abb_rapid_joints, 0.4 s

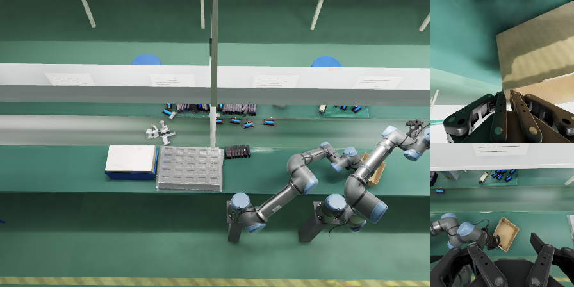R joints -133 -78 -84 -88 109 -40, 307 -655 510, 46 1 -89, 0 -100 -1, 87. L joints -148 -151 -54 -45 51 -110, 221 -611 56, -39 -57 -72, 73 -67 13, 7. Camera -759 472 2286, 50 0 -87, 1 -100 1
T_ROB_R: MoveAbsJ [-132.9,-77.7,-83.8,-88.0,109.0,-39.8], vmax, fine, tool0;
T_ROB_R: g_MoveTo 87.4;
T_ROB_L: MoveAbsJ [-148.1,-150.8,-54.3,-44.6,50.9,-110.2], vmax, fine, tool0;
T_ROB_L: g_MoveTo 7.1;

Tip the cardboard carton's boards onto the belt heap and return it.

T_ROB_L: MoveAbsJ [-148.1,-151.5,-54.4,-43.9,50.9,-110.2], vmax, fine, tool0;
T_ROB_L: g_MoveTo 9.5;
